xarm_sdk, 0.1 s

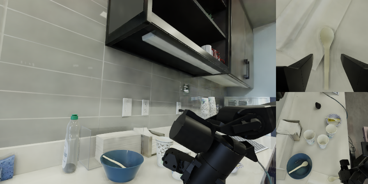R 319 282 58, 47 14 -87, 25 -97 -2, 49. Camera 151 564 295, 75 -66 8, -66 -75 6
arm.set_servo_cartesian([319.3, 281.8, 57.7, -178.7, -29.7, 13.8])
arm.set_gripper_position(486)

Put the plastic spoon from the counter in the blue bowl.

arm.set_servo_cartesian([306.5, 275.3, 55.4, -180.4, -28.7, 13.6])
arm.set_gripper_position(493)
